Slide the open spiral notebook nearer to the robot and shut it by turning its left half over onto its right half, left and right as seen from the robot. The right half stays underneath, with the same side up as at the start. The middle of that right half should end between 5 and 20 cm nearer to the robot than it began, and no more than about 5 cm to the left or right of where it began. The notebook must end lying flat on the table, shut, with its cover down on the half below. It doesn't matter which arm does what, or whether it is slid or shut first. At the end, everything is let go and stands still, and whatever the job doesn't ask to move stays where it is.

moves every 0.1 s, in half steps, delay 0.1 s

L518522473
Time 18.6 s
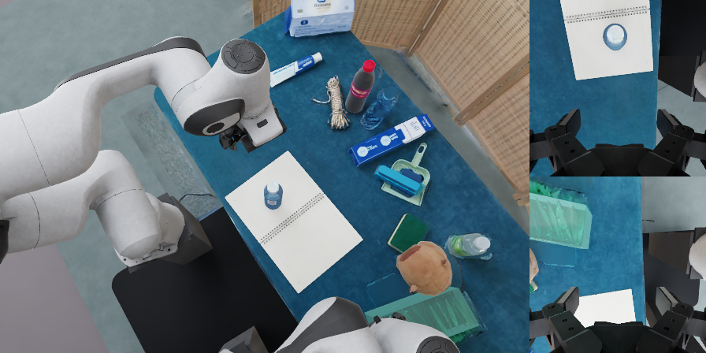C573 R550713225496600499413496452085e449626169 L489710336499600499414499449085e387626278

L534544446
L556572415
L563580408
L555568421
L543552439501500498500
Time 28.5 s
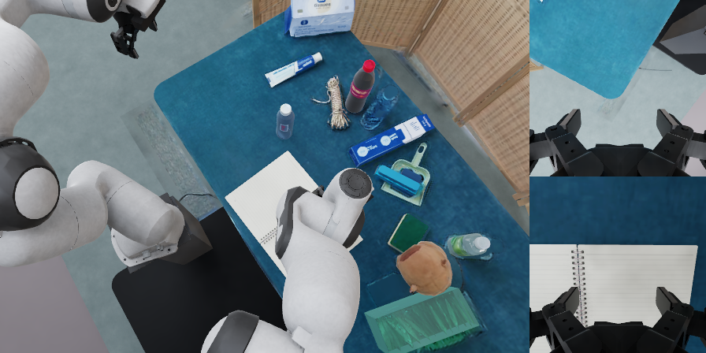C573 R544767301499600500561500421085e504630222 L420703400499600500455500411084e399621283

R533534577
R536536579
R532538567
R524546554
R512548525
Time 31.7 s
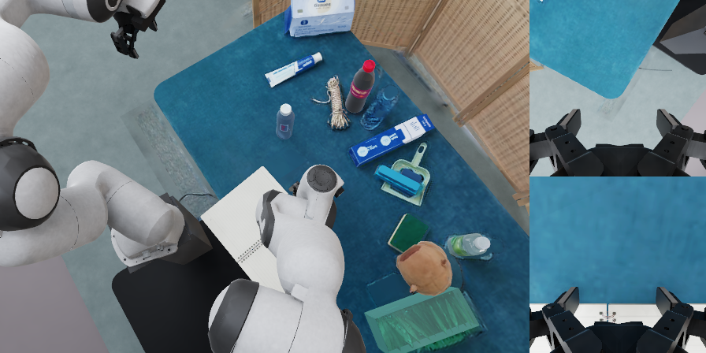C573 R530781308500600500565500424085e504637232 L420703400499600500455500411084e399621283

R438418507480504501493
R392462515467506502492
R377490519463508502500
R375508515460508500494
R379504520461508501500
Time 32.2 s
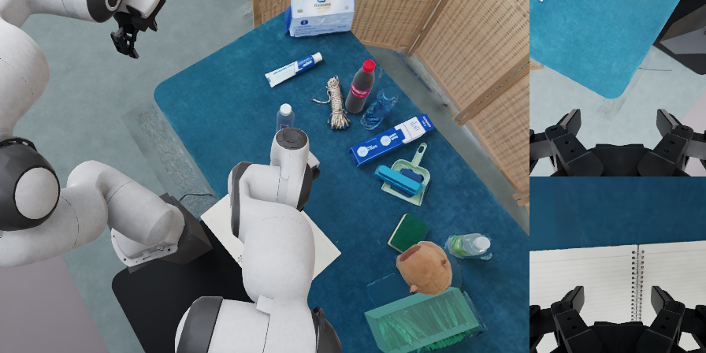C573 R508768310498597477561482423074e495634232 L420703400499600500455500411084e399621283

R378498518461508501493
R376498521461510501500
R374500520461510501494
R373500521460508502500
R379502516461508501493
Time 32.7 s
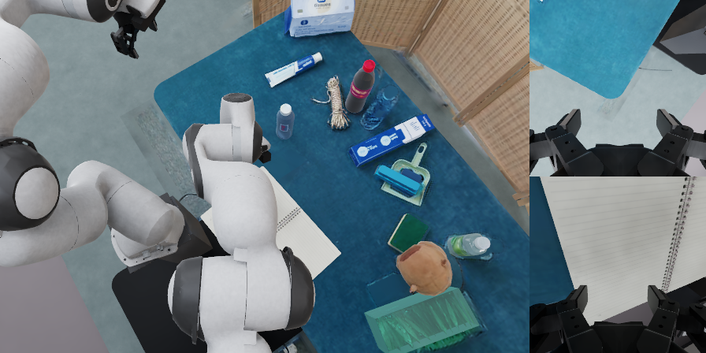C573 R475768314495583445555456429065e489648249 L420703400499600500455500411084e399621283

R384510509463508502500
R428526486478506500500
R473538468493502500500
R505522470
R503504488
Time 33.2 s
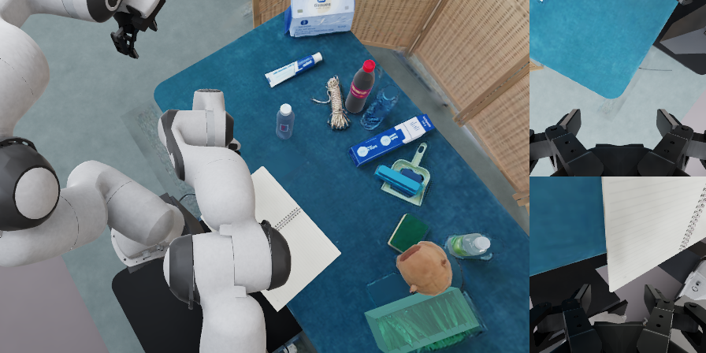C573 R456774311493570429553442438060e482664260 L420703400499600500455500411084e399621283

R497496505
R497498501
hold
hold
hold
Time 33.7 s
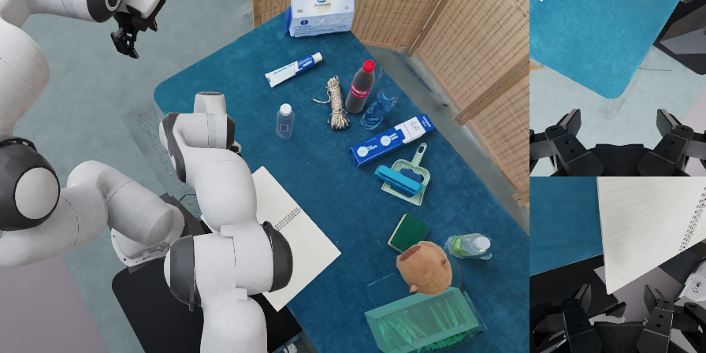C573 R456774310492570429553443437060e483662259 L420703400499600500455500411084e399621283

hold
R500514481
R500530460
R501536448
R501532455
R502520468
R502516472
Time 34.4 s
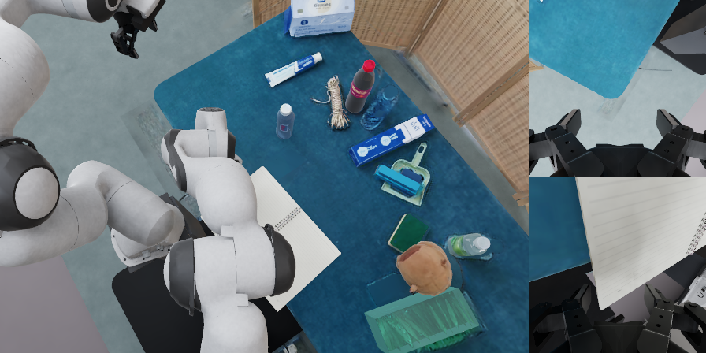C573 R456781301492570429553442438060e484659257 L420703400499600500455500411084e399621283

R501496484503498502500
R501476496505498503500
R501450498510498507500
R504440493513498509500
R510434485516498508500
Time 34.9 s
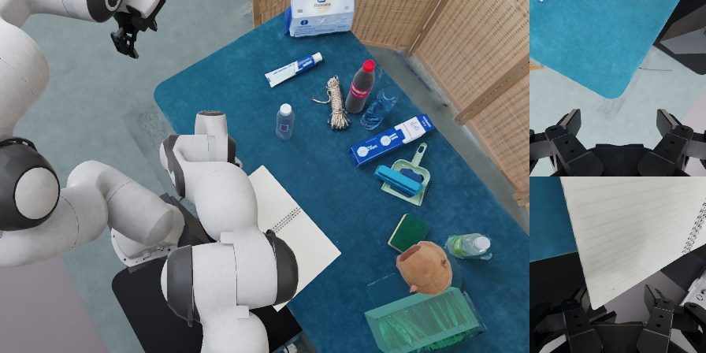C573 R457776299491573433555447435060e485652252 L420703400499600500455500411084e399621283

R513430480516498508500
R519428472519498510500
R526426464521498512500
R535424454523498513491
R538424451523498513491
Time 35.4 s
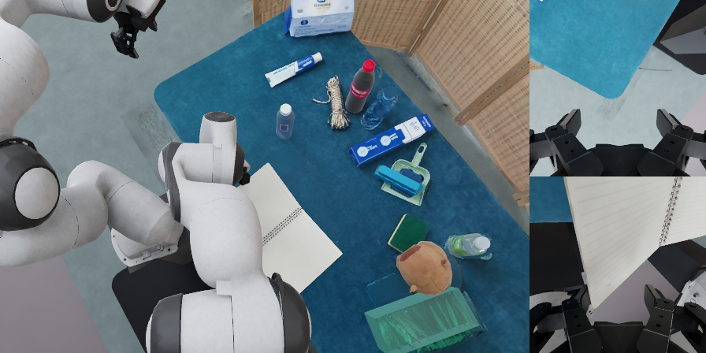C573 R462757294486583446560464429058e485633232 L420703400499600500455500411084e399621283

R545436443526498512485
R550444435526498512491
R556460427529498514482
R560470424531500515488
R562488421531500515492
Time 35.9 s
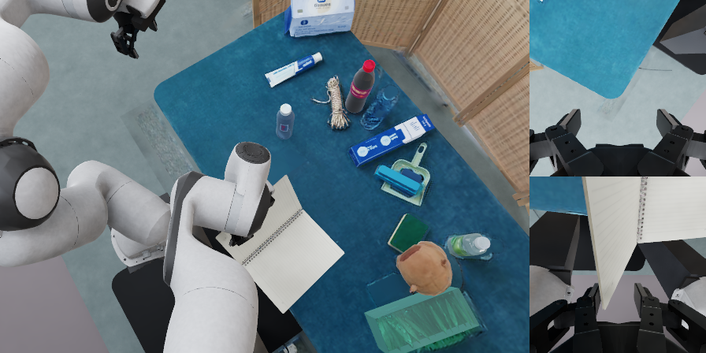C573 R475742279476591466564489424034e479620201 L420703400499600500455500411084e399621283

R560500420529500514500
R560518424531500515506
R560528427531500515506
R558544430529500514511
R556552434527502513507
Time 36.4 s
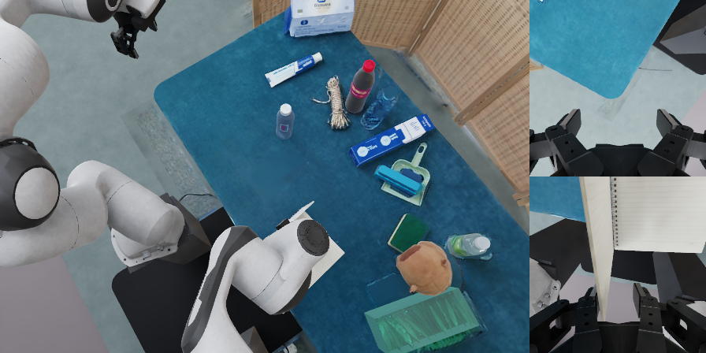C573 R491744260463593492564519425037e471619177 L420703400499600500455500411084e399621283

R550562442526502512511
R545566446526502512506
R538570458524502511507
R532570466522502510500
R525566476518500509500
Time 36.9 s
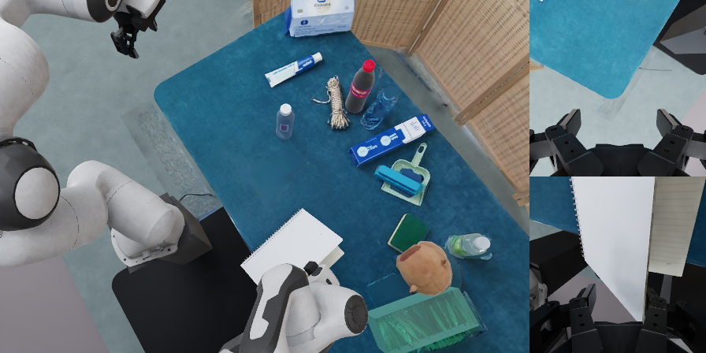C573 R503760246453587513558542430049e478618178 L420703400499600500455500411084e399621283

R519562482516500508500
R514554490514502507500
R512550493514502507500
R504526498508500503500
R502508501
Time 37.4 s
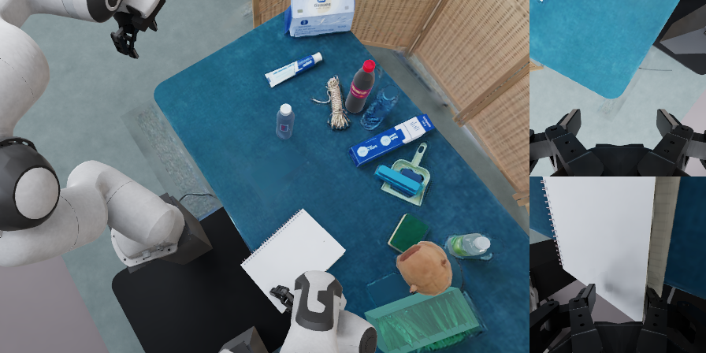C573 R507774241448582525554554436050e492619195 L420703400499600500455500411084e399621283

R497494505
R497498501
hold
hold
hold
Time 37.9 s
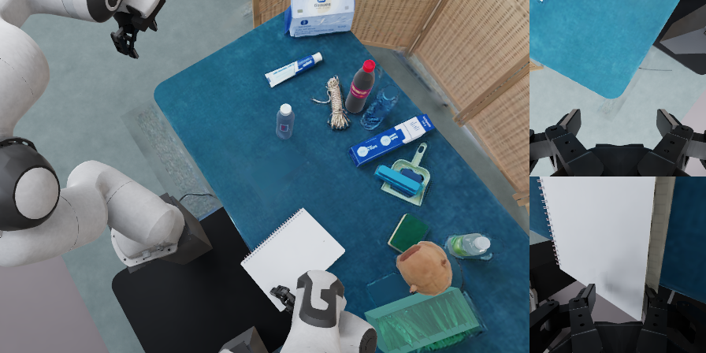C573 R507775242448582525554554436050e493620197 L420703400499600500455500411084e399621283

hold
R509500489
R520500477
R525488469
R523476472
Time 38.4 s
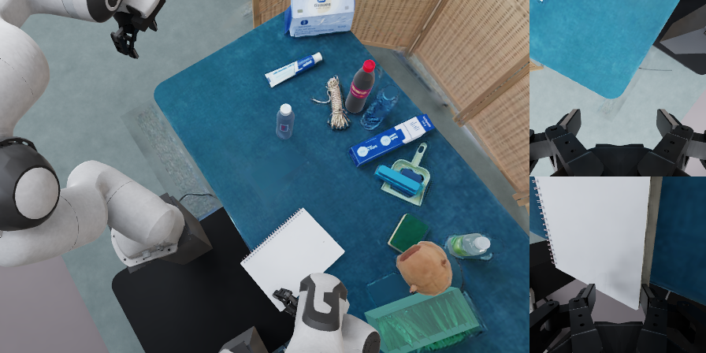C573 R510775239448582525555554436050e492619194 L420703400499600500455500411084e399621283

R514440483
R507418486
R504414486
R504428486
R501466491
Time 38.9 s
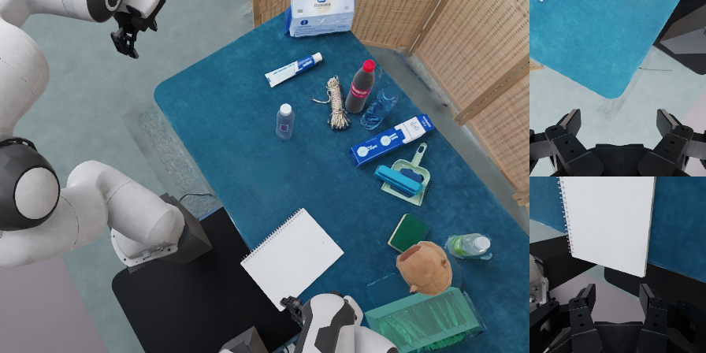C573 R513758235448582526555554436050e480618176 L420703400499600500455500411084e399621283

R498490499
R496506499
R497504501
hold
hold
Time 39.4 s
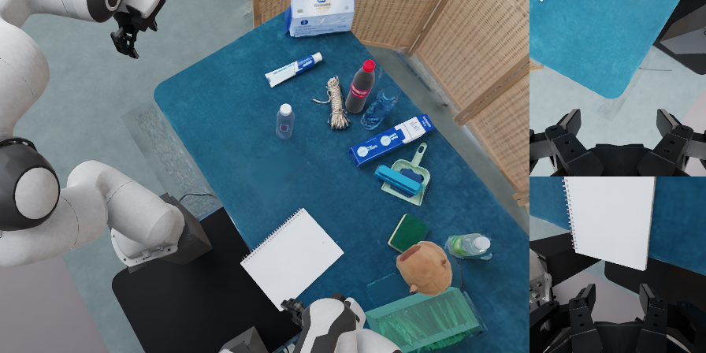C573 R514756234448582525555554436050e476619172 L420703400499600500455500411084e399621283

hold
hold
hold
hold
hold
hold
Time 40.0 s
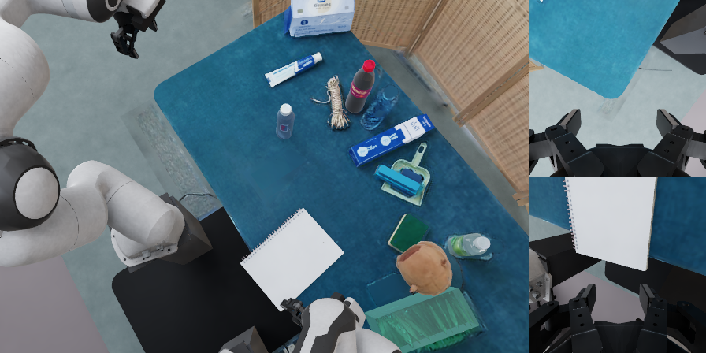C573 R513756234448582525555554436050e476619172 L420703400499600500455500411084e399621283

hold
hold
hold
hold
hold
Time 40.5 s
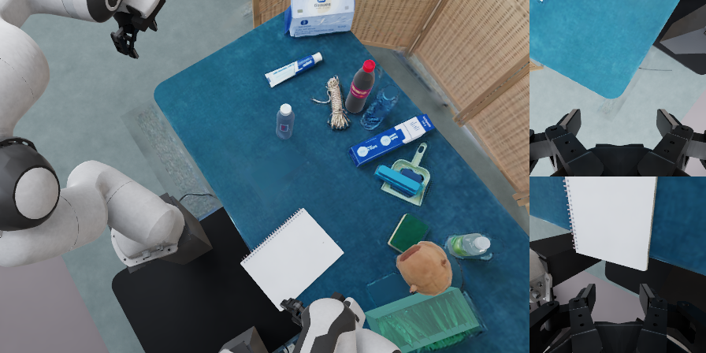C573 R513756234448582525554554436050e476619172 L420703400499600500455500411084e399621283

done
